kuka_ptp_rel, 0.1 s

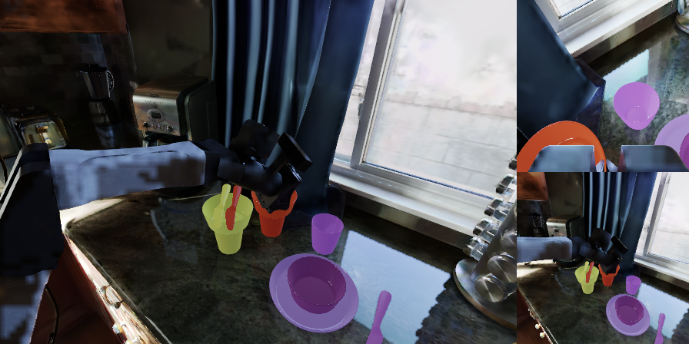R joints -12 116 107 -26 5 21, 552 -118 131, 78 -26 -57, -46 -85 -24, 1. Camera 131 -381 490, 68 56 -47, 64 -77 2

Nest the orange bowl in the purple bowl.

GRIP(0.0)
